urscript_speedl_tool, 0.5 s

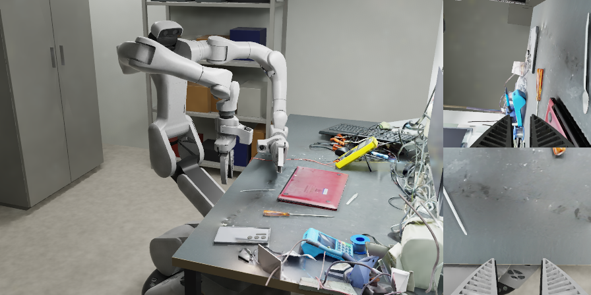R 21 714 1627, 1 100 0, -34 0 -94, 52. L 233 720 1739, -8 11 -99, -11 99 12, 21. Base. Camera 810, 0 34 94, 100 0 0

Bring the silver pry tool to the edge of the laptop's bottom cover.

speedl(in_tool([0.000, 0.000, 0.000, 0.00, 0.00, 0.00]), a=5) # right
rq_move(144) # right
speedl(in_tool([0.000, 0.000, 0.000, 0.00, 0.00, 0.00]), a=5) # left
rq_move(208) # left
set_base([0.002, 0.011, 0.097])
